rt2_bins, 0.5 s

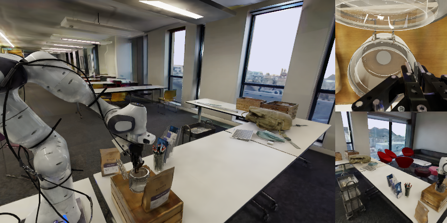R 324 -75 215, -3 2 -100, 4 100 2, 11. Camera 14 -739 717, 58 77 -26, 80 -59 3

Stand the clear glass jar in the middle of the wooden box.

0 128 128 122 128 127 128 254
